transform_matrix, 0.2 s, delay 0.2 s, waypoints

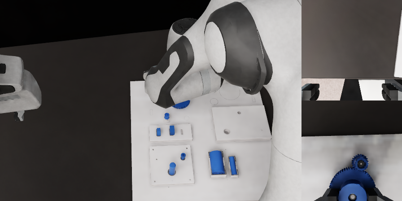R 509 -178 29, 0 0 -100, -14 -99 0, 33. L 330 244 308, -2 0 -100, -1 -100 0, 78. Camera -112 9 963, 55 -9 -83, -16 -99 0
right matrix: 0.990 -0.138 -0.001 0.509 -0.138 -0.990 -0.001 -0.178 -0.001 0.001 -1.000 0.029; gripper: 0.033
left matrix: 1.000 -0.007 -0.018 0.330 -0.007 -1.000 0.004 0.244 -0.018 -0.004 -1.000 0.308; gripper: 0.078

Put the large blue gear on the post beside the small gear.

right matrix: 0.990 -0.138 0.002 0.509 -0.138 -0.990 -0.003 -0.178 0.002 0.003 -1.000 0.028; gripper: 0.044
